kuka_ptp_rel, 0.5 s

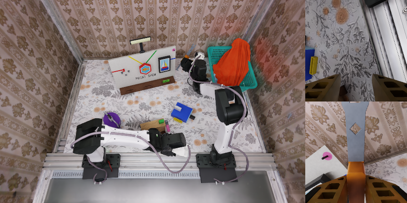R joints 11 112 66 36 -3 34, 551 -172 191, 95 26 -19, 12 -83 -55, 18. L joints -88 96 63 -29 -10 28, 64 -89 92, 21 -44 -87, -90 26 -35, 38. Camera -165 4 949, 49 2 -87, 0 -100 -3

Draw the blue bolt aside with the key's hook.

R: PTP_REL {A1 2.80, A2 -1.64, A3 -3.22, A4 1.71, A5 2.50, A6 -20.07}
R: GRIP(4.2)
L: GRIP(38.5)
